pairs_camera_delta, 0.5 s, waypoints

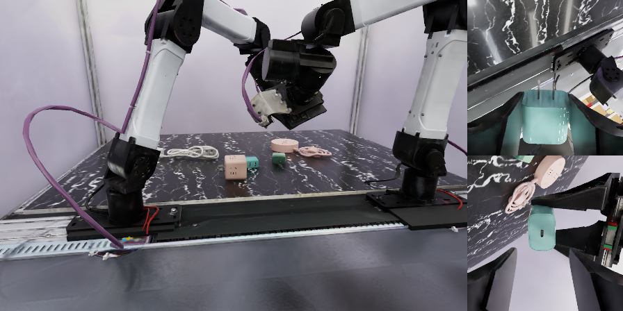R 157 -110 657, -13 37 92, -51 -82 26, 52. L 160 -96 722, 54 83 16, 84 -54 -5, 42. Camera 282, 0 -95 -30

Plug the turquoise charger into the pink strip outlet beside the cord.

R: position x=+2 y=+2 z=+6 rotation rx=+0.1 ry=+0.3 rz=-0.4 grip=+1 | L: grip=-42
